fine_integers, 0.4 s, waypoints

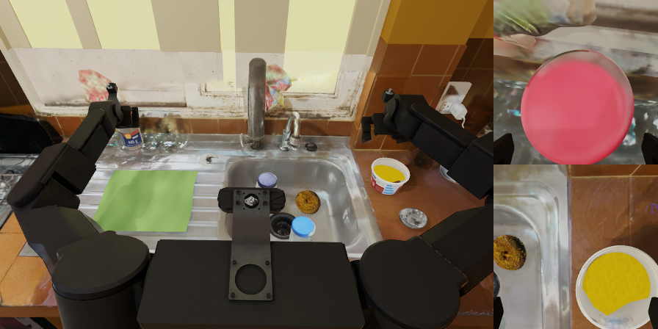R 532 -386 337, 38 -2 -92, -2 -100 1, 99. L 668 438 289, 69 9 -72, 14 -99 1, 87. Camera -185 6 907, 72 1 -69, 1 -100 1
53222,-38647,33741,30663,-274,6068,9923,66788,43819,28900,-28620,-2078,-11567,8735

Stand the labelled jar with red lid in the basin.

53252,-38554,33683,30629,-248,6031,10000,68982,44251,26500,-28703,-2294,-11123,8870
